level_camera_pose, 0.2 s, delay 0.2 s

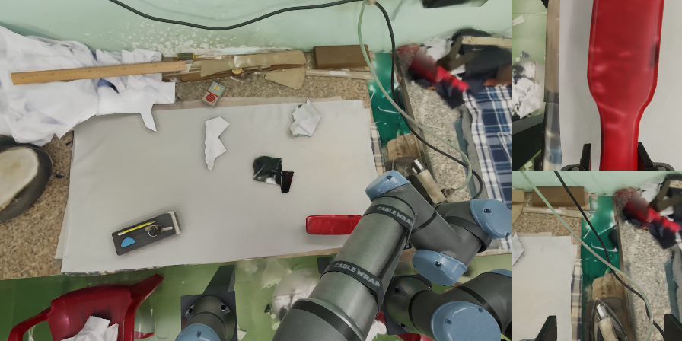R 545 415 152, -3 87 50, 100 -1 7, 88. L 404 774 8, -20 98 -3, -13 0 99, 38. Camera 850, 4 98 21, 100 -4 0
R636604288497587550600499507088 L601693252480598497487500599038

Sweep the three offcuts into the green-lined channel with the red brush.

L601692252480598498487500599000
